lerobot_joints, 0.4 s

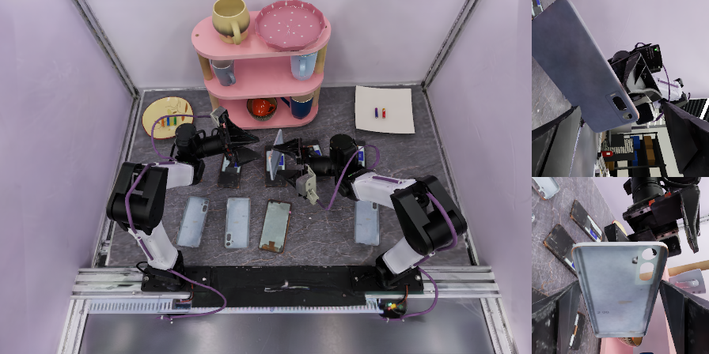R joints 27 92 39 39 -61 -76, 296 -1 184, 1 100 -9, 44 8 90, 80. L joints -12 103 45 59 64 -88, 333 64 211, 24 -97 2, -4 1 100, 85. Camera -166 -2 989, 46 4 -89, 0 -100 -4
{"right_j1.pos": 26.7, "right_j2.pos": 91.6, "right_j3.pos": 39.4, "right_j4.pos": 39.2, "right_j5.pos": -61.0, "right_j6.pos": -75.9, "right_grip.pos": 94, "left_j1.pos": -11.7, "left_j2.pos": 102.9, "left_j3.pos": 45.0, "left_j4.pos": 58.7, "left_j5.pos": 64.5, "left_j6.pos": -88.3, "left_grip.pos": 99}

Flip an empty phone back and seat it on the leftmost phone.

{"right_j1.pos": 25.3, "right_j2.pos": 93.5, "right_j3.pos": 33.4, "right_j4.pos": 56.3, "right_j5.pos": -71.1, "right_j6.pos": -88.4, "right_grip.pos": 78, "left_j1.pos": -13.2, "left_j2.pos": 103.7, "left_j3.pos": 43.3, "left_j4.pos": 60.1, "left_j5.pos": 62.4, "left_j6.pos": -89.3, "left_grip.pos": 100}
